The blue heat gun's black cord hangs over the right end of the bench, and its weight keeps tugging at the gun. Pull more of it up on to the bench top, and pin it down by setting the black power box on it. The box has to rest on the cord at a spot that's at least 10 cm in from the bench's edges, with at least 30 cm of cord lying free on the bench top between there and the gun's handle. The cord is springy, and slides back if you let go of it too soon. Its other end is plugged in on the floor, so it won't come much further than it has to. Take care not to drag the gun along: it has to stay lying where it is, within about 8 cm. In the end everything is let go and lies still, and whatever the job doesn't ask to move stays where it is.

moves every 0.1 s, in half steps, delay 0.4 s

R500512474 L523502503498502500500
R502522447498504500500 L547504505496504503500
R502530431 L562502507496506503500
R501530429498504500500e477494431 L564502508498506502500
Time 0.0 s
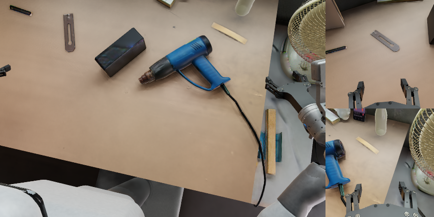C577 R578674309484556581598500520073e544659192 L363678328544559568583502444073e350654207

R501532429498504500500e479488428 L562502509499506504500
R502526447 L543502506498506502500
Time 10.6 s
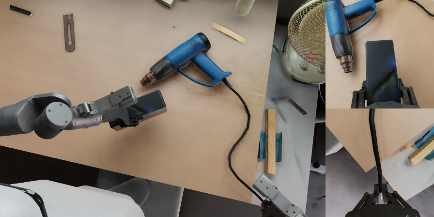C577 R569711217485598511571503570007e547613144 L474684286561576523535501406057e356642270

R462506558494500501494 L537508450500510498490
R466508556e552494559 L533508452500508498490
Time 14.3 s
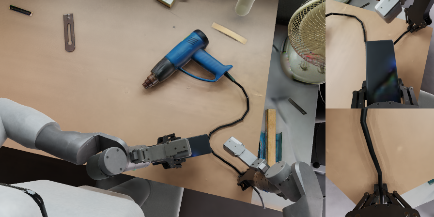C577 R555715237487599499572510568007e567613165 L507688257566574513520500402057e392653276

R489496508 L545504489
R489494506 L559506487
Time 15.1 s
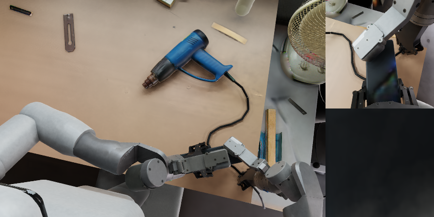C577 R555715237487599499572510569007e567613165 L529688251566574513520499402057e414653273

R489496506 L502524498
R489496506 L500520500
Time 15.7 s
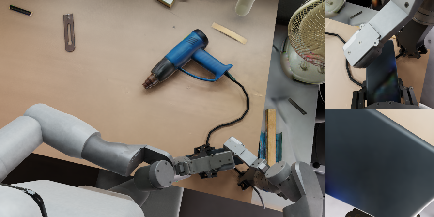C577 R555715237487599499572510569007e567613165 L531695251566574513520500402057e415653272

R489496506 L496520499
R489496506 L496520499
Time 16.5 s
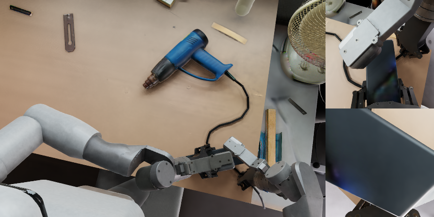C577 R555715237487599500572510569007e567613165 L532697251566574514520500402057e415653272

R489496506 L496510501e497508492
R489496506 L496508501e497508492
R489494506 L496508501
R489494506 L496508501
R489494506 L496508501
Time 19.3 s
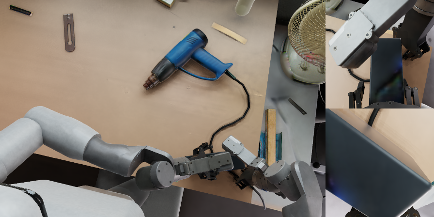C577 R554714238485599500572511569029e566613165 L531699250565574513520500402072e415655271

R556456459509504505505 L438446518
R555468463509504505505e467482458 L442462519
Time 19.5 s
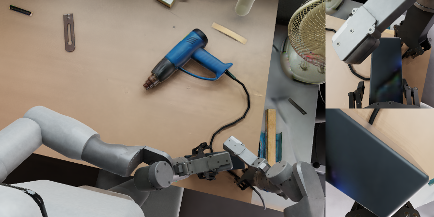C577 R555710237485599500572511569029e565613163 L528695250565575513520500402072e413655271

R546478469507504505500e478482473 L448474520
R529488479 L470482513e474476528
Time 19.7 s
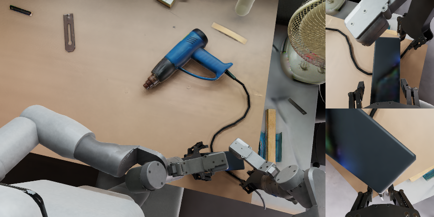C577 R559705234483598502571511570029e561612158 L523688251565575514520500402072e409655272

R522490483502502502500 L477486510e479472532
R520488485 L474488512
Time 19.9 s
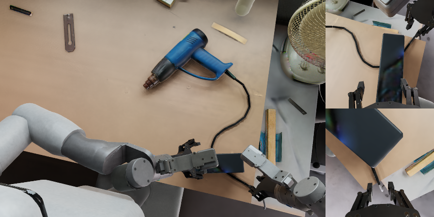C577 R564701230481598506571509569033e558611153 L517685253565575513520500402072e404654274

R522488485503502504500 L473490510
R516490487 L479490509
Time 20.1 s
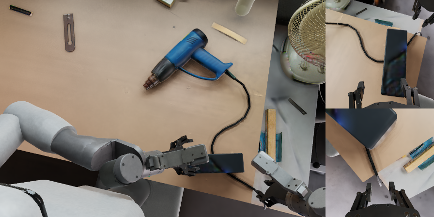C577 R568700228480598508572509569034e557609151 L513683254565574513520499402072e401653276

R514492488502502502500 L485490506e485478519
R511494490 L486492504e489476520
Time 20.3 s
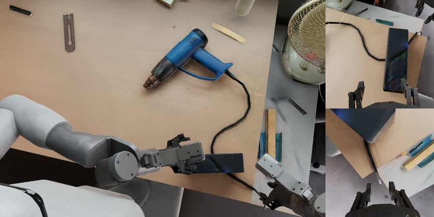C577 R570698226480598508572509569034e556609150 L510681256565574513520500402072e398651278

R509496493502502502500 L488494504
R509496495 L490498502
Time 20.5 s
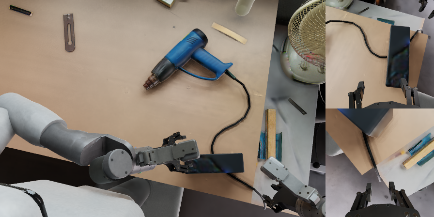C577 R571697225479597509572509569034e555609149 L508681257565574513520500402072e396650279

R509496493 L490496500
R507496495502500502500 L490496502
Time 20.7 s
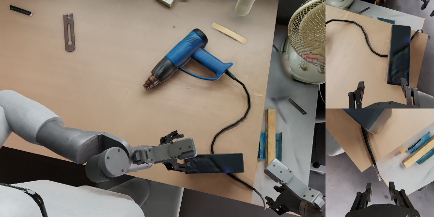C577 R572697224478597510572509569034e554609149 L507680258566574514520500402072e395648281

R505496495 L492496501e492482513
R503498495e502490498 L496498501e496484513
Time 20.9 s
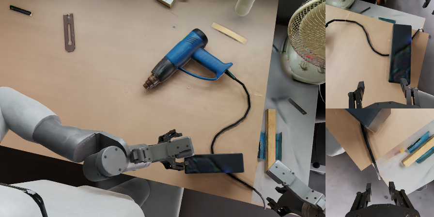C577 R573696224478597511572509569034e554609148 L506679258565574514520500402072e394647282

Re502490500
hold
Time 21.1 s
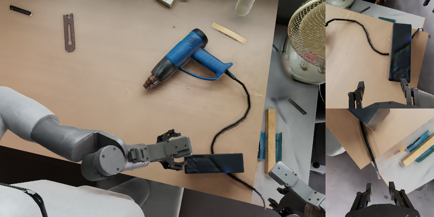C577 R574696224478597511572509569034e553609148 L505679258565574513520500402072e393646282

L499500496
L499500496
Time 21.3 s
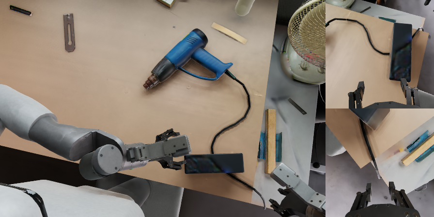C577 R574696223477597512572509569034e553609148 L504679259566574514520500402072e392645283

hold
hold
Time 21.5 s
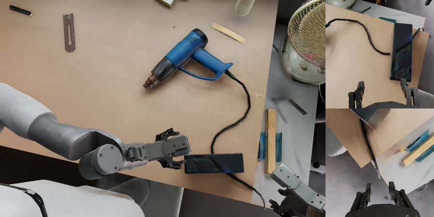C577 R574696223477597511572509569034e553608148 L504679259566574514520500402072e392645283

hold
L518510485500504500500
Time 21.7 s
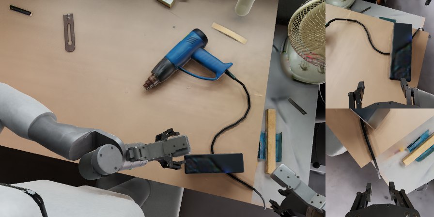C577 R574696223477597511572509569034e553608148 L504679259566574513520500402072e392645283

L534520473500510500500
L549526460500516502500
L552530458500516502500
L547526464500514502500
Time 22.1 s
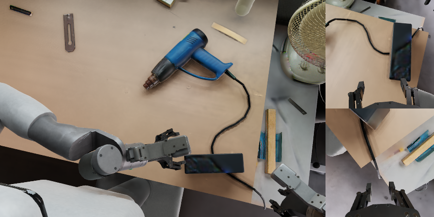C577 R574696223477597512572509569034e553608148 L505679258566574513519500402072e394645283

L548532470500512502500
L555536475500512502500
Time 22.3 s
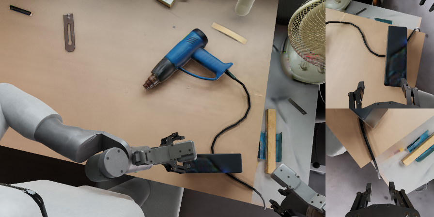C577 R574696223477597512572509569034e553608148 L510682254566575509514500401072e398645283

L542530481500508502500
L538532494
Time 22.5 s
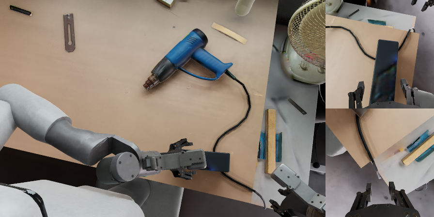C577 R574696223477597512572509569034e553608148 L515684250566575505509500400072e403645282

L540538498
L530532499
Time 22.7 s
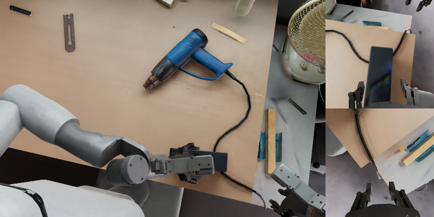C577 R574696223477597512572509569034e553608148 L520688247566575502504500400072e408645282

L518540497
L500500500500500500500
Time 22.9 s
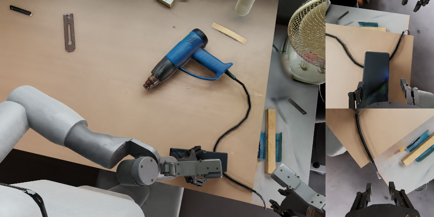C577 R574696223477597512572509569034e553608148 L524691246566575502503500400072e411645281

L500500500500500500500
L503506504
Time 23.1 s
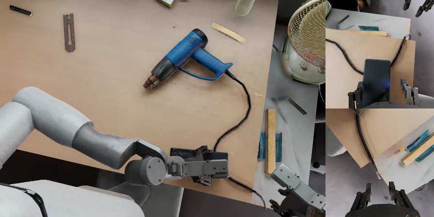C577 R574696223477597512572509569034e553608148 L526690246567574502503500400073e414645280

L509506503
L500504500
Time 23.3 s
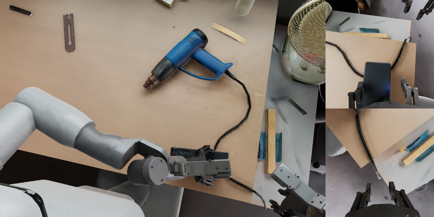C577 R574696223477597512572509569034e553608148 L529690246568573503503501400073e414645280

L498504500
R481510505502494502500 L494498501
